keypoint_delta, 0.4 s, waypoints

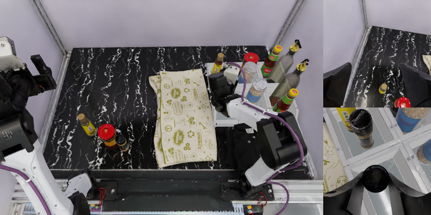R 255 850 588, 35 51 79, 92 -2 -40, 40. L -372 491 409, -21 20 96, 98 -1 21, 86. Camera 953, -2 86 51, 100 2 0

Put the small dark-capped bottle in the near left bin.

R499505501484500508517501493 L500500500501500500500500500
